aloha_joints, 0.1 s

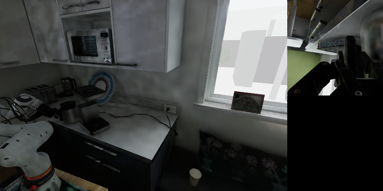R joints -74 -80 101 -79 21 82 99, 423 384 282, 20 -84 -50, 96 28 -9, 34. Camera -299 -721 885, 86 35 -37, 37 -93 -2
[-1.297, -1.405, 1.761, -1.373, 0.363, 1.423, 1.735, 0.39]

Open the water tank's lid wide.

[-1.239, -1.366, 1.746, -1.372, 0.337, 1.410, 1.678, 0.35]
